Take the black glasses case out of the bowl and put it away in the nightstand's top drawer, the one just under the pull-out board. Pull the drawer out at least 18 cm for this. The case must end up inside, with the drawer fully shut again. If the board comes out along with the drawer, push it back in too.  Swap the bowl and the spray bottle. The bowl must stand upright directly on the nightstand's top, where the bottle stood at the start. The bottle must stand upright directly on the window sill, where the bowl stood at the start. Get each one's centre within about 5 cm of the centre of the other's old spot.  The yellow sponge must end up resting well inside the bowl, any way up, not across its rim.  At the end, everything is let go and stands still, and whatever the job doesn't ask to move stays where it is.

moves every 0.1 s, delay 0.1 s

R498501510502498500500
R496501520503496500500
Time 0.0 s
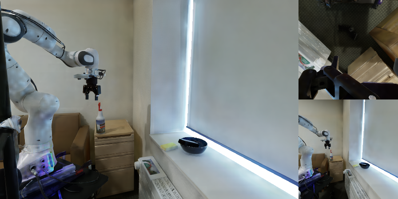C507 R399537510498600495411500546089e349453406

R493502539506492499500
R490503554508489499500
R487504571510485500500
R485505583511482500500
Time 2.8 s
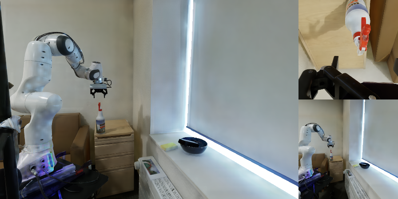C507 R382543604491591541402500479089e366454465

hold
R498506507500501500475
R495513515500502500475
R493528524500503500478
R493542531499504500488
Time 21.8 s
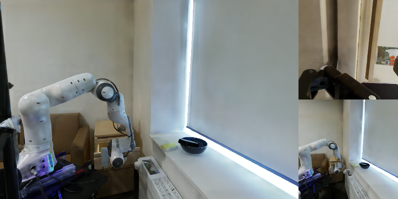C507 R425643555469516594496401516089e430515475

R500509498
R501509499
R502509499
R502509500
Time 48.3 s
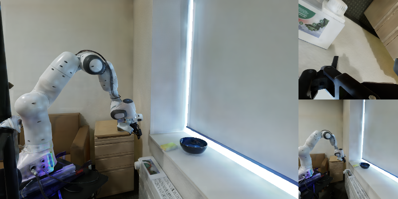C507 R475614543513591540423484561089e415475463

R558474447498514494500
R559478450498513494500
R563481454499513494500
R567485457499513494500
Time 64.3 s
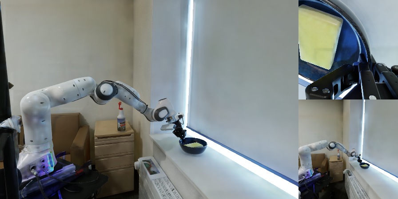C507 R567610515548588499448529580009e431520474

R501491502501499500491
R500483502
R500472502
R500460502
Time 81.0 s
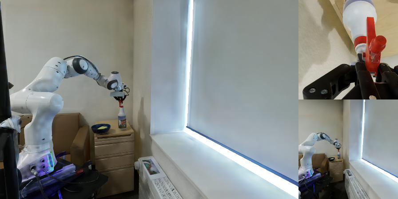C507 R428557636505585552401500510017e373481498

R499492494
R499493495
R499495496
R499499497
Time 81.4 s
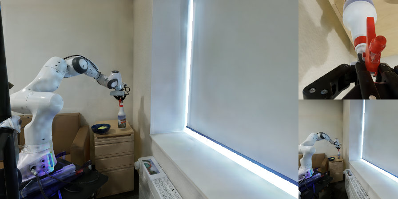C507 R428555635504586551400499510017e374480497

R499502498
R500503498
R500503498
R499502499
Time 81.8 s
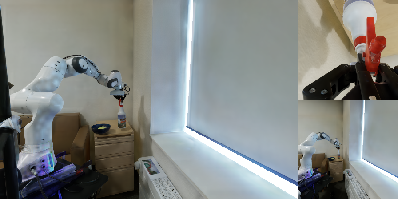C507 R428555635504586551401499510017e374480497

hold
hold
hold
hold
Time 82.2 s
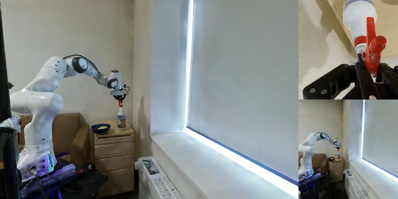C507 R427555635504586550401499510017e373480497

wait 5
R505498491501501499490
R510497482501503499490
R518494464500506500490
R523491449500508500490
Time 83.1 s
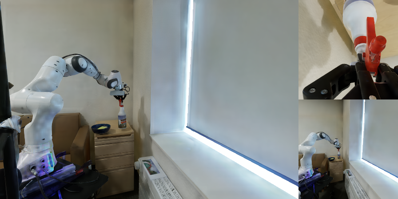C507 R430555631507586551401500513017e373477494

R530487432501511501490
R532484420501513501490
R533483413501514502490
R533483410501514502490
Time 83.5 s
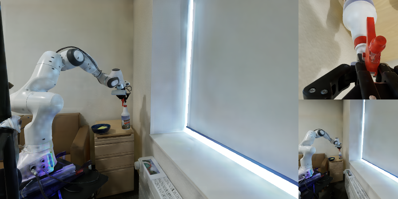C507 R443551612514585550404501526017e373467484

R534483411501514502490
R536484414501514501490
R539484418502515501490
R541483422502515501490
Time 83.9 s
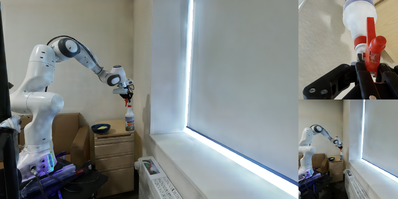C507 R458547585521586547409500542017e373457470

R545483426503515501490
R549482429503515500490
R555482433503515500490
R560481435503515499490
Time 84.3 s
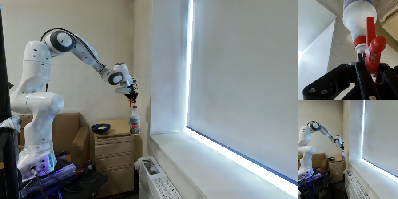C507 R471545564527586544416499554017e375453459

R565481439503515499490
R569481443502515499490
R574482447502515499490
R577483452502515499490
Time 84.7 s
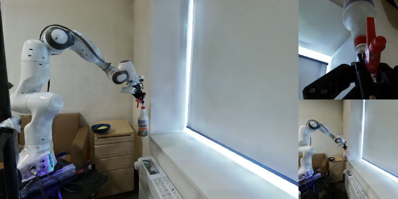C507 R489542542534585540426498568017e378452453

R583484458501515499490
R589486463500514499490
R595490469499513498490e541527541
R600492473499512498490e549534544
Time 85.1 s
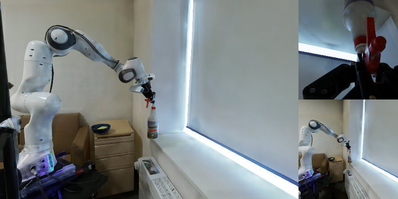C507 R513539522541585534442495581017e384454456

R602496476499512498490
R602498478499512499490
R603499480499511499490
R603500482500512499490
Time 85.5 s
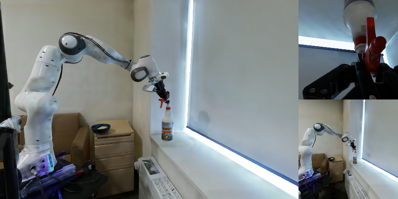C507 R536537511546585528454496589017e395461463

R600501484501512500490
R596503486501511500490
R583507493501508500490
R571510498501506500490
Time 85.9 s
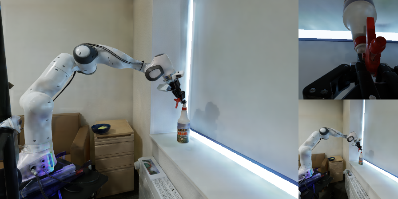C507 R564535498550584520469496595017e413477468

R550515508501503500490
R533519514
R519524518
R511526519503498501490
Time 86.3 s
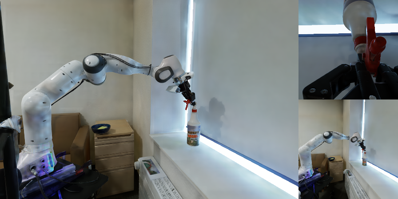C507 R574538495551584516474498597017e423488467

R508527517503497501490
R508527514503497500490
R508524512503497499490
R508523511503497499490
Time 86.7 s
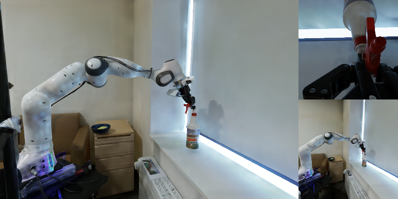C507 R575545497550585516474497597017e424491468

R507518510502497499490
R506513510502497499490
R506510510502497499540
R506509510503497499540
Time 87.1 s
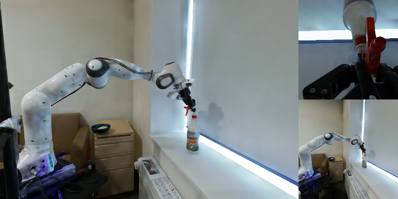C507 R575548497550585516475497597017e425492468

R506508510503497499540
R505509510503497499539
R504510510502497500530
R503511510502496500521
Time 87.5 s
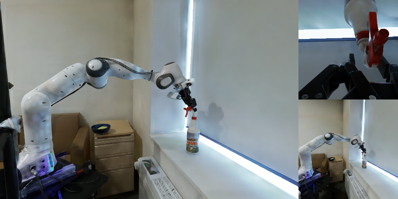C507 R576547497551584516475497597053e425493468

R503511510502496500512
R503510508502496500500
R504508505
R504504502
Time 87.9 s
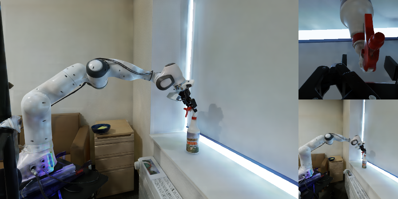C507 R575550499550584519473495596065e425493468

R504501501
R502499501
R501499501
hold
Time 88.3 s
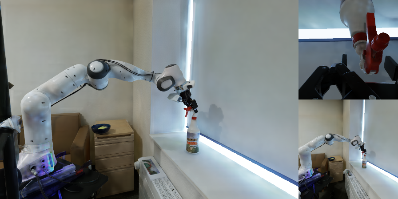C507 R577550499551584520471495596065e426495468

hold
hold
R494492498500501501524
R489485496500501501524
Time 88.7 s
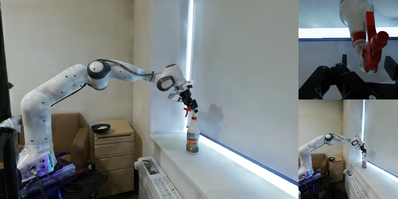C507 R577550500551584520471495596067e426494468

R480469492500501501522
R470456489499501501512
R462450486
R456451485499500503500
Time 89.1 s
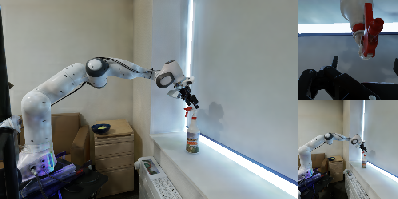C507 R575540499553582520472495596089e423489468

R457464485499500504500
R460477486499500505500
R468492487498500505500
R474501489498500505500
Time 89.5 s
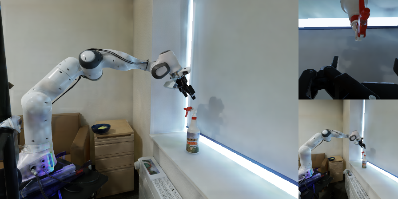C507 R570528497554582521471494596089e417481467

R479505491497500505500
R482505492497501504500
R484504493497501504500
R485502493498501504500
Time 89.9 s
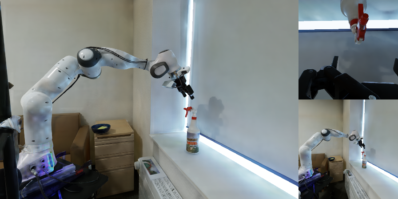C507 R568529496553582521471495596089e415478467

R486501494499501503500
R489501494
R493501496
R497502498
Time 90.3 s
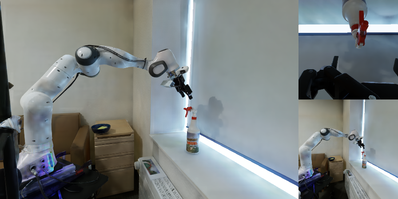C507 R564529495551584519471495596089e413476467

hold
R502501501
R503500501
R503499501
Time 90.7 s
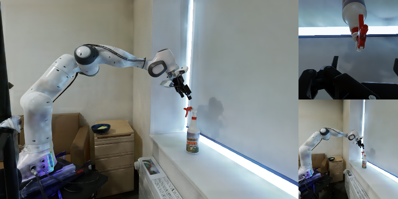C507 R563529494550584519472495596089e412475467

R503499501
R504499501
R504499501
R504499501
R504499501
R503500501
R503500500
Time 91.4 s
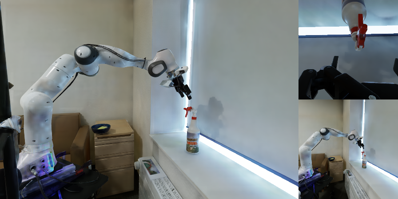C507 R563529495550584519472495596089e412475467

R503501500
R503501500
R503502499
R502501499
R502500498
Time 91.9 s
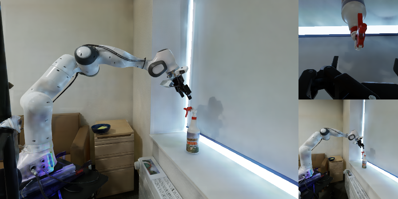C507 R563529495550584519472495596089e412475467

R502499499
R501499499
hold
hold
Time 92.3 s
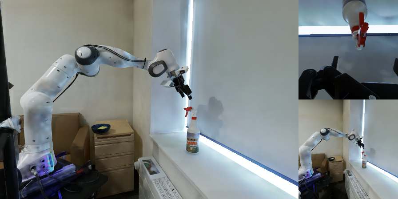C507 R564529495551584519472495596089e413476467

hold
hold
hold
hold
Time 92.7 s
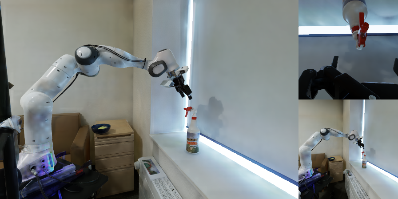C507 R564529495551584519472495596089e413476467

hold
hold
hold
hold
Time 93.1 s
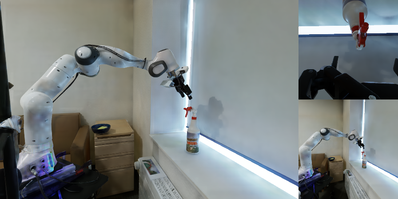C507 R564529495551584519472495596089e413476467

hold
hold
hold
hold
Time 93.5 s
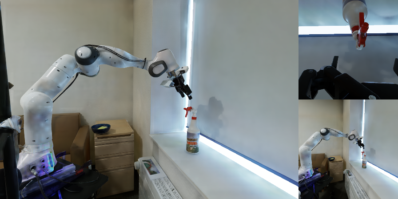C507 R564529495551584519472495596089e413476467

done
